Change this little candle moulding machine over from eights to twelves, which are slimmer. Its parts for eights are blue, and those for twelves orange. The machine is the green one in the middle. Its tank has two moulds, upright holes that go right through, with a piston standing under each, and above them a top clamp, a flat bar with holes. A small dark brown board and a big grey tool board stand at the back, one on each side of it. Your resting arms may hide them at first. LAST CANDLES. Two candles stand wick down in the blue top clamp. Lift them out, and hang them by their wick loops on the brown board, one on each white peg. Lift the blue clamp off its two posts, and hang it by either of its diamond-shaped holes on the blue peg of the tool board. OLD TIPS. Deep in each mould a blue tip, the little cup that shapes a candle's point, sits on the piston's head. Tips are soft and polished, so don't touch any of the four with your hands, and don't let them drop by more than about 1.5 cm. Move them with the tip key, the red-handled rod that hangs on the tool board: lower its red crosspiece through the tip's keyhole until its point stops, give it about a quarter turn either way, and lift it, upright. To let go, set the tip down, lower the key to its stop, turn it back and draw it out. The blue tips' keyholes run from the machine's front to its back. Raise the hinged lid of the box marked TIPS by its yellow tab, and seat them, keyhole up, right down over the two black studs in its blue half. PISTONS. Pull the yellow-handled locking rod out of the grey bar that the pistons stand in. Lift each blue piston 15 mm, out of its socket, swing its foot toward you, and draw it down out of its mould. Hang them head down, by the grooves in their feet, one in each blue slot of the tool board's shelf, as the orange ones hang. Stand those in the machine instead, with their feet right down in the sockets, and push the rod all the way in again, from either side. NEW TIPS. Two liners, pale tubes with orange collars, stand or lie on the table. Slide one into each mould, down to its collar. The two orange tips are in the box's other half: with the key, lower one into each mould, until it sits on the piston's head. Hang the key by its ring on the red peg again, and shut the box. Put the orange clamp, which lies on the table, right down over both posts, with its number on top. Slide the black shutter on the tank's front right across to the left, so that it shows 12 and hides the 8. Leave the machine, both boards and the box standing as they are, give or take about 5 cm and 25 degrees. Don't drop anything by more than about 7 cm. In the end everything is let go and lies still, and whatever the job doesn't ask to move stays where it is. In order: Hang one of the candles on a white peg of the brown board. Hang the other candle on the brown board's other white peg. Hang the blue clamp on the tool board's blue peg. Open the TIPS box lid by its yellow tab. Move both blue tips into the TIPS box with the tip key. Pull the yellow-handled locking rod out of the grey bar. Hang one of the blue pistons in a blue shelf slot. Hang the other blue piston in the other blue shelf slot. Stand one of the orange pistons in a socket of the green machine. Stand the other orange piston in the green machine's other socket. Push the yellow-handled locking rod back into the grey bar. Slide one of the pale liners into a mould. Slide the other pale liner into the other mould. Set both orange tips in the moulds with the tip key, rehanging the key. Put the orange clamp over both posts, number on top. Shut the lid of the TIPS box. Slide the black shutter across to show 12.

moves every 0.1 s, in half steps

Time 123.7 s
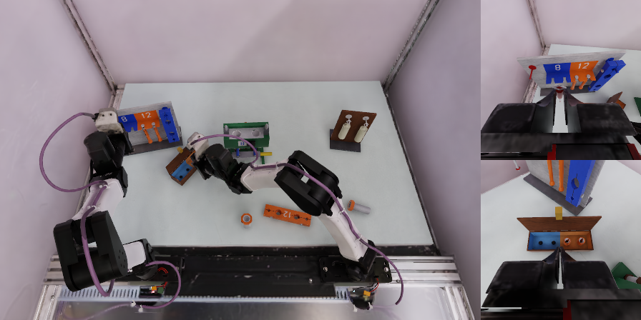C559 R458723384426538555560500580002 L407691394485524596599502515014

R538418470511498517500 L555464514499496496490
R543428465510498513500 L553458518499494496490
R560442455505498509500 L568450520499496496490
R549444462505498509500 L559452517
R550432466508498513500 L555452516501496496490
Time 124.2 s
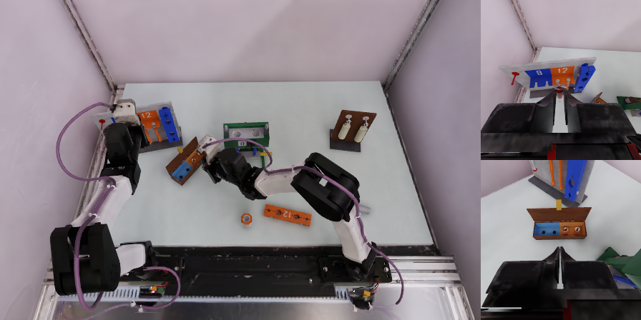C559 R467718378425536556560500580002 L420685396488525596599502512014

R553428466510498515500 L555456514501494496490
R568432457510496515500 L571452518501494496490
R556436467510496515500 L561456517
R557430473511496517500 L555456516501494496490
R561430473511494517500 L555462516497494496490
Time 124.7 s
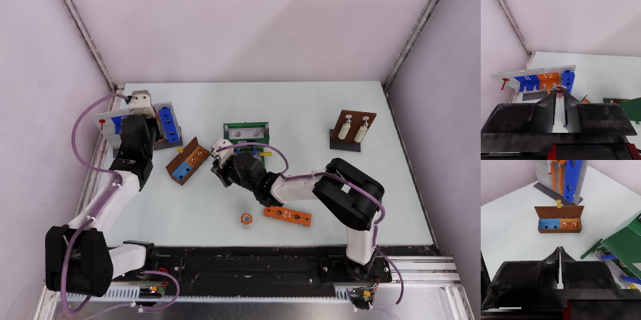C559 R476711371424532556559500581002 L432678398489523597599501511014

R578434466510492515500 L570460520497496496490
R565438476510494513500 L563470519
R563436476512492514500 L559476517495496497490
R565440474512492512500 L559478517493494497490
R582448467512490510500 L576468521495496497490
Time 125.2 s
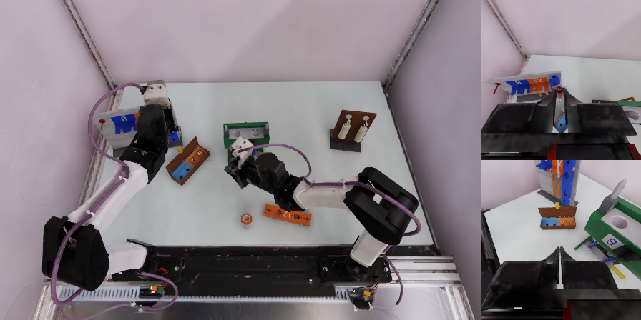C559 R487703367421527556558501581002 L443672400490523597599501510014

R567456474509492509500 L565472518
R568456480512490510500 L561474517495496497490
R572468481509488507500 L559474515494494499490
R590476482509486505500 L578466519496496499490
R572476483509488505500 L567476516
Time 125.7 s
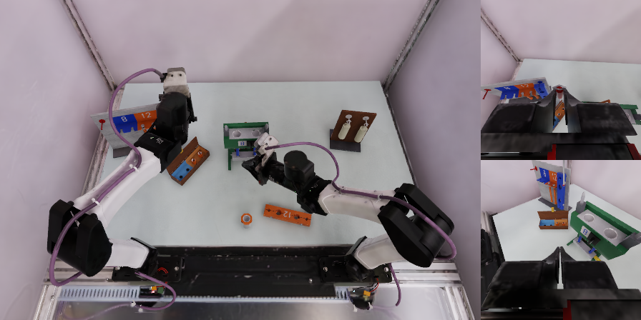C559 R502692367419517557558502582002 L459663403493522597600500507014

R567474486509484507500 L565482513
R567486490507482505500 L564482511494496499490
R582494494507480503500 L581472512
R568496494505484503500 L570478508
R561494489507480503500 L566492496496498501490
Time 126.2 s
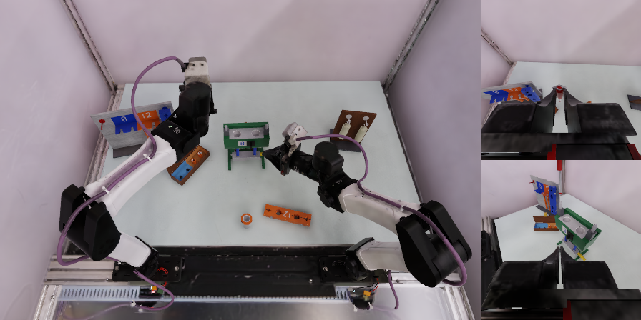C559 R516686371418510556556501583002 L472658404495522597600499506014

R559496491507478503500 L566504484494496501490
R573496499507478505500 L584504477494498501490
R560498497507482505500 L572502483
R553492492509478507500 L563508478
R552490494509476507500 L557514473498494500490
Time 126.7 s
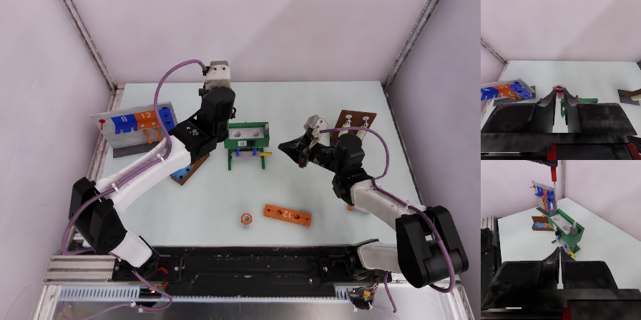C559 R529683375415505552552501585002 L485657400497524597600499503014

R559490501509476507500 L564514468
R555490504507482507500 L562512470498498500490
R525484492507480505500 L544524481
R504478483509482505500 L525532492498494500490
R495480482509486503500 L518538495498494500490
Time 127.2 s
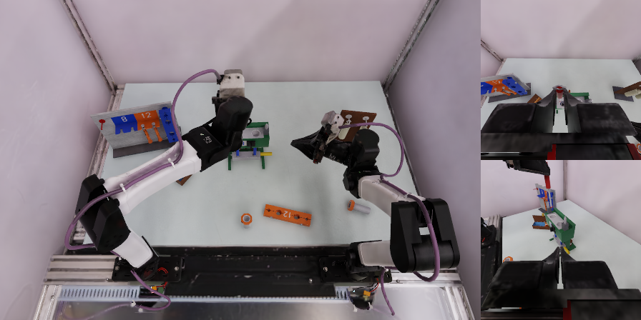C559 R537683378412502547547502588002 L493659395498523597600499503014

R496488486506490501500 L520540497
R498494488504494499500 L518548497
R499494490504494499500 L514548500
R499494492 L512548500
R499494494 L512546500
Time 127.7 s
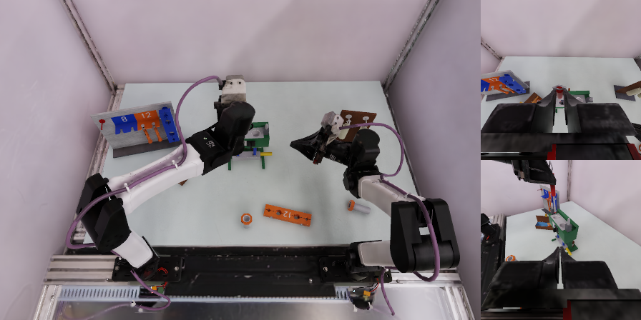C559 R537682376410501544544501590002 L494663394497524597600499503014

R502494498 L512542502
R502496500 L514542502
R502496500 L514538502
R502496502 L512534500
R502496502 L512528500
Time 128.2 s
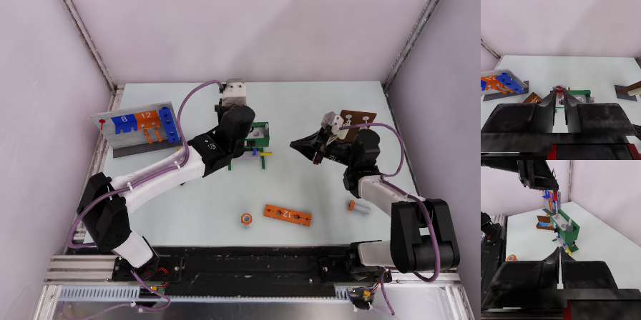C559 R536682376410501543543501590002 L494666394497524597600499503014

L512526500
L512526500
L512526500
L510524499
L506516499
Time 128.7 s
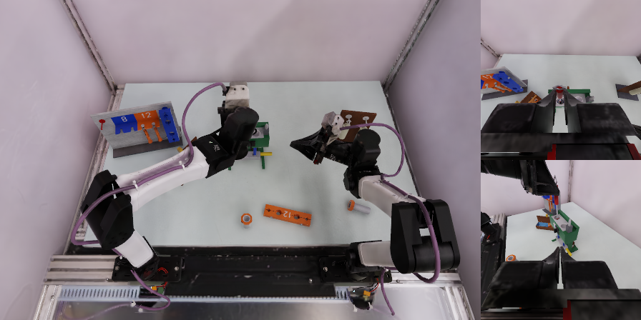C559 R537682376410501543543500590002 L495669394497525597600500504014

L500506498
hold
hold
hold
hold
L500512500
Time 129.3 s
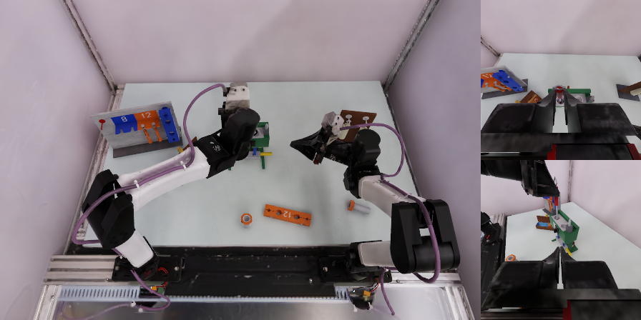C559 R537682376410501543543500590002 L495669394496525597600500504014

L500524498
L502530498
L502526500
L504516501
L505514503
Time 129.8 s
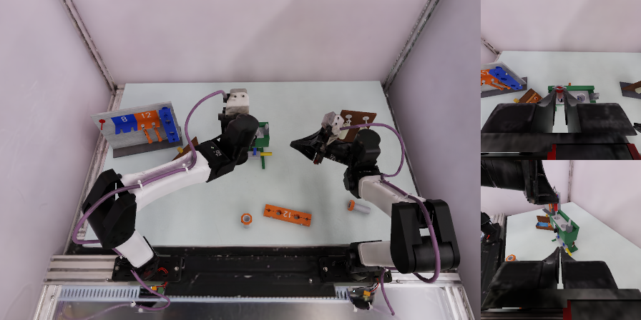C559 R537682376410501543543500590002 L495674394496525597600501504014

L505516503
L505518503
L505518503
L504520501
L504526501
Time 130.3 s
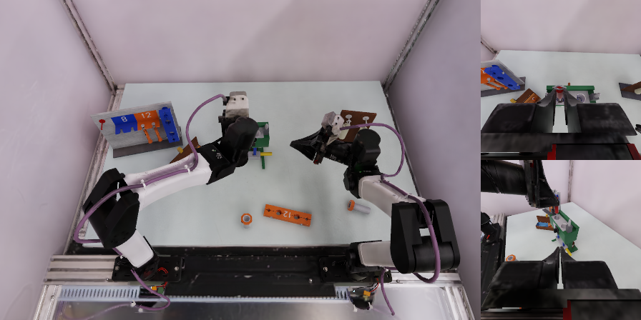C559 R537682376410500543543500590002 L495677394496524597600499505014

L502526502
L500520502
L500512502
L500510502
L500510500
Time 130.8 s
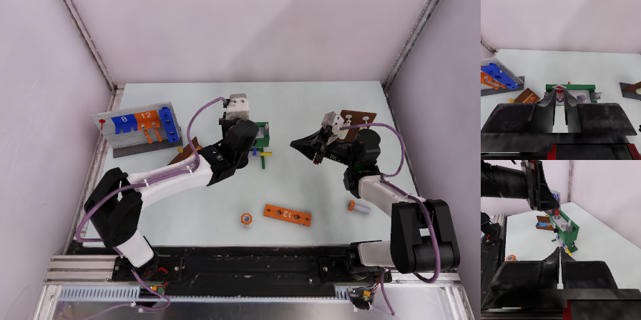C559 R537682376410500543543500590002 L495678394496524597600498505014

L500510500
L500510500
L500510500
L500510500
L500510500
L500510500
L500510500
L500508500
L500508500
L500508500498504502490
L502508500498508502490
L502506500498512502490
L504506497498514502490
L504506497498518500490
L504506497496520501490
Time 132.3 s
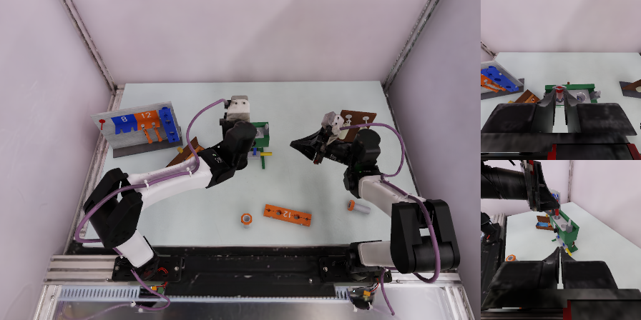C559 R537682376410501543543500590002 L496678394499521598600500501014

L504506497496522501490
L504508497496524501490
L504506497496524501490
L504506497494526501490
L504506497494526501490
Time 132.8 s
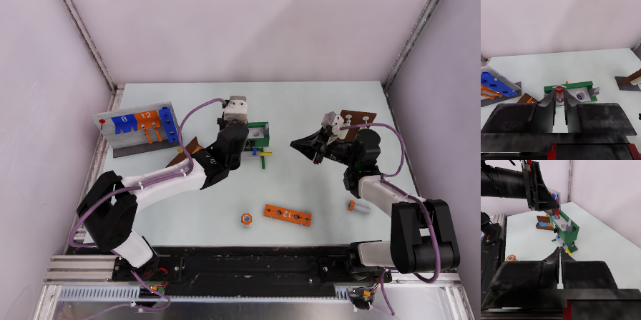C559 R537682376410501543543500590002 L496678394509521597600500491014

L504506497494528501490
L503506495496530501490
L503506495496530501490
L505506495496532501490
L505506495496532503490
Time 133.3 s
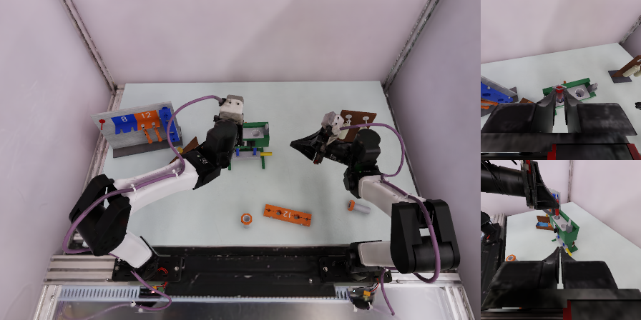C559 R537682376410501543543500590002 L496678394523522595597499477014

L505506495496532503490
L505506493496532503490
L505506493496532503490
L505506491496532503490
L505506491496532503490
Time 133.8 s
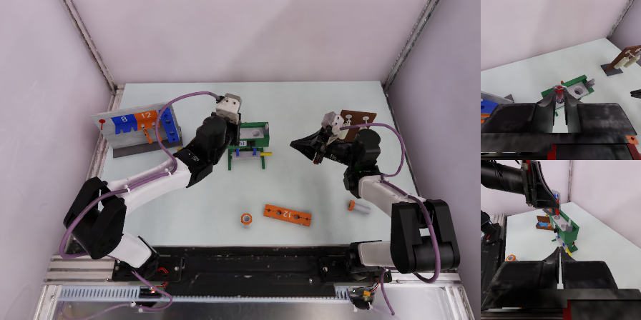C559 R537682376410501543543500590002 L497678395536522591593499463014

L505506491498532502490
L504506489498532502490
L504506489498532502490
L504506489496532503490
L504508489497532505490
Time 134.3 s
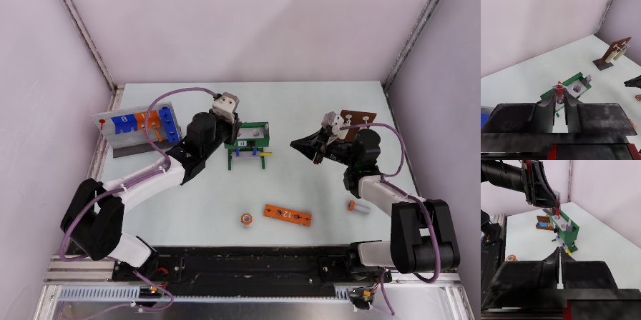C559 R537682376410501543543500590002 L497678395551522583585499448014

L504506487497530505490
L504506487499530504490
L502506488499530504490
L502508488497530505490
L502506488497532505490
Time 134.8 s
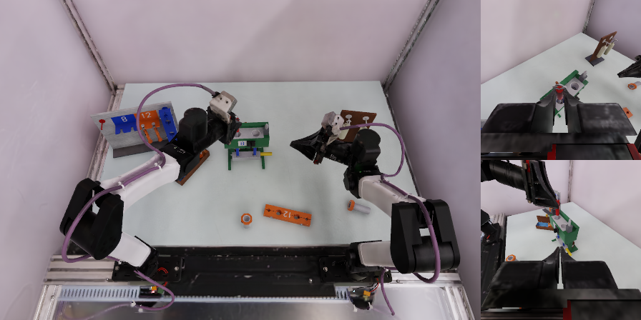C559 R537682376410501543543500590002 L498678395562521575577499436014

L504506487497530505490
L502506490497530505490
L502506490497530505490
L502506490497530505490
L502506490495530505490
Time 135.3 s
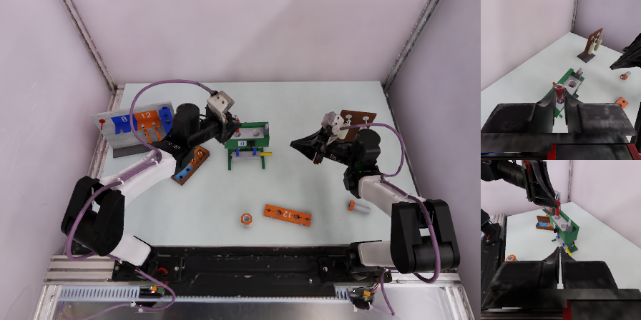C559 R537682376410501543543500590002 L498678394574520564566500425014

L502506490495530507490
L503506491495530507490
L501506492495522507490
L501506492495514505490
L499506492495508505490
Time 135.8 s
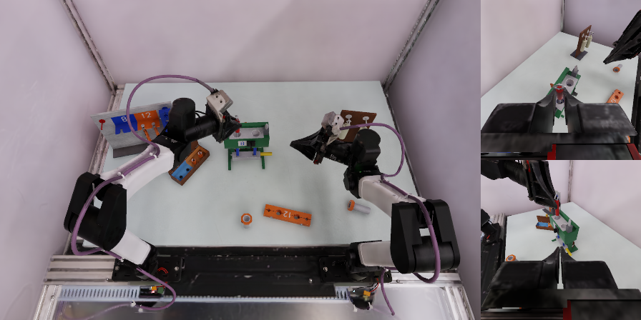C559 R537682376410501543543500590002 L499678393582520554554501416014

L499506494493504505490
L497506494493504505490
L497506496492502503490
L497506496492502503490
L497508496492500503490
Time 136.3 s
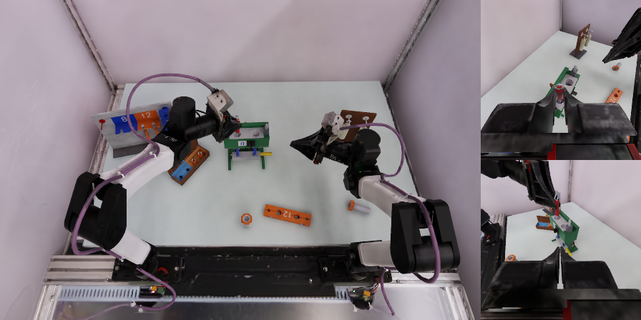C559 R537682376410501543543500590002 L499678393583522552553501415014

L497506496494500503490
L497506496
L497506494
L497506496
L497504496
L497504496
L497504496
L497504496
L497504496
L497504496
L497504496
L497504496
L498504498
L498504498
L498502498
hold
L498500498
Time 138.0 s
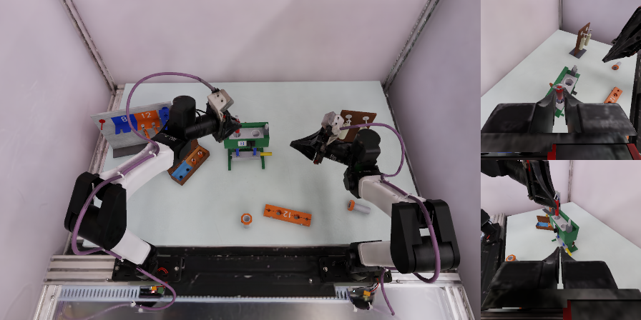C559 R537682376410501543543500590002 L499678393583523552553501415014

L498498500
hold
hold
L500494502
L500490502
L501488504
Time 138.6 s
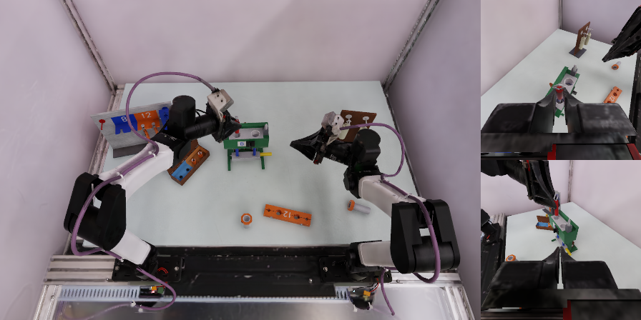C559 R537682376410501543543500590002 L498678393582524552553501415014

L503484504
L503482504
L503478506
L503478506
L505478505
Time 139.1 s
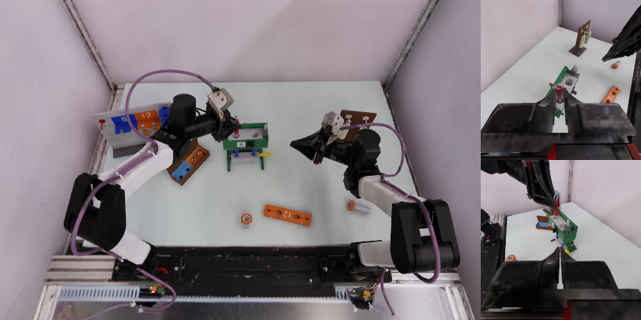C559 R537682376410501543543500590002 L498678393582526551553500415014

L505478505505500495490
L505478505505500495490
L505478505505500495490
L505478505505500495490
L505478505505500495490
L505478505505500495490
L505480505505500495490
L505480505505500495490
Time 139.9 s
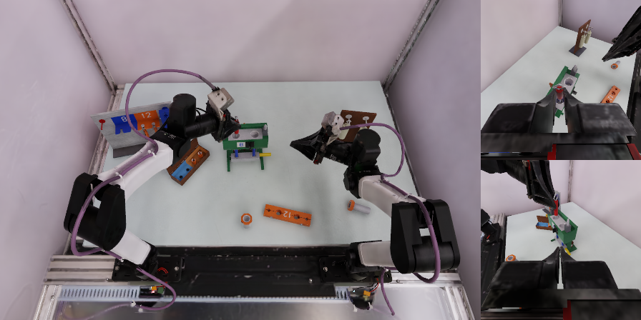C559 R537682376410501543543500590002 L498678393582526551553499415014

L503482506505500495490
L505482503506502497490
L505482503506502497490
L505482503506502497490
L505482503506502497490
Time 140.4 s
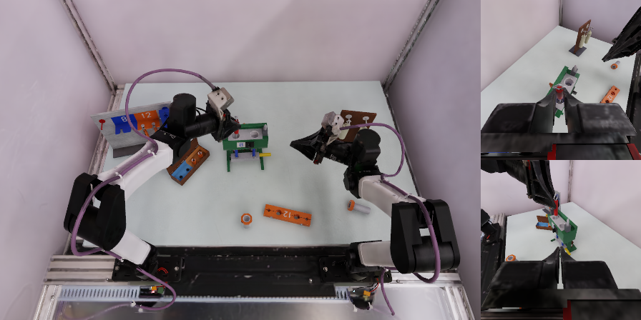C559 R537682376410501543543500590002 L498678393582526551554499416014

L505482503506502497490
L505482503506502497490
L505484503506502497490
L503486504508502497490
L503486504508502497490
L505486503508502497490
L503486504508502497490
L503488504506502497490
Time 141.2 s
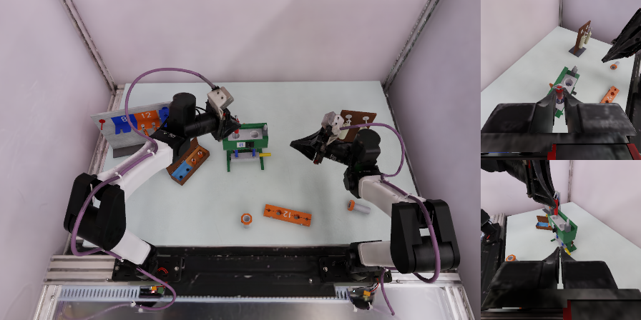C559 R537682376410501543543500590002 L498678393582526551553498415014

L503488504506502497490
L503490504506500497490
L503492504
L505492503
L503492504
L503492504
L501494504
L501494504
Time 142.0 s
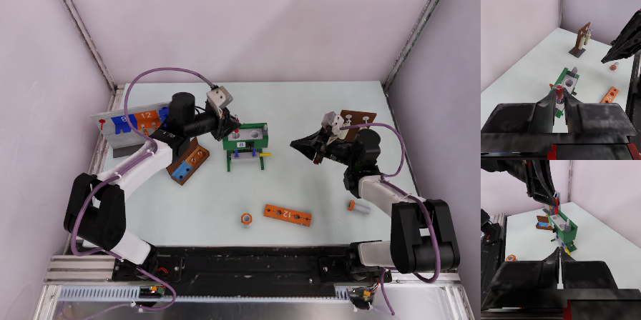C559 R537682376410501543543500590002 L498677393582525551553498415014

L501494504
L499498504
hold
hold
hold
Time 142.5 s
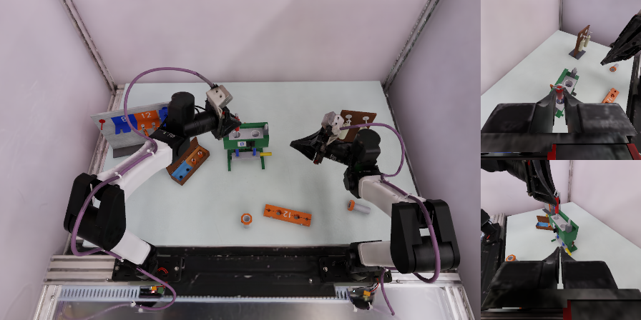C559 R537682376410501543543500590002 L498676393583523552553499415014

L498504500
L498506500
L498506500
L498500502
L500492502
L503486504
L503480504
L503470504
L503462504
L503456504
L502454502
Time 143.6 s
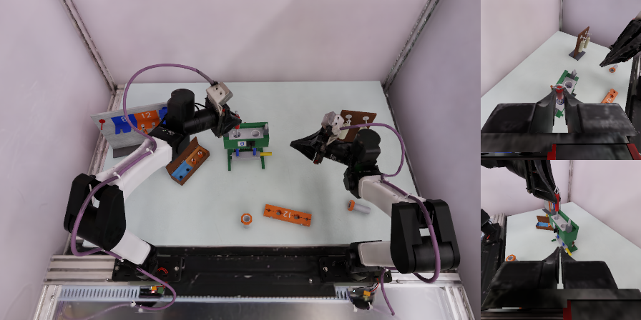C559 R537682376410501543543500590002 L498674394582523551553499415014

L502454502
L502452500
L502452498
L502450498
L499450496
